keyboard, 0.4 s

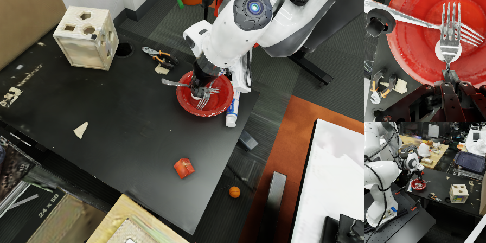R 32 574 425, -24 94 26, -12 23 -97, 6. Camera 653, 0 89 46, 100 0 0

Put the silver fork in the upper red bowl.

> d1 z28
